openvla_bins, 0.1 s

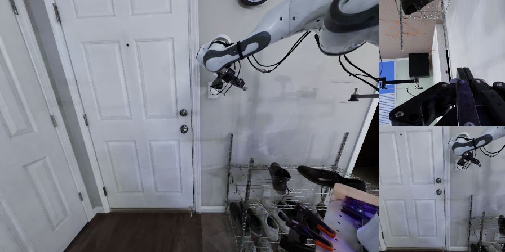R 339 -230 719, 84 48 25, -8 -35 93, 2. Camera 473, -4 -96 -27

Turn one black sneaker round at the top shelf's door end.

136 142 129 127 132 136 127
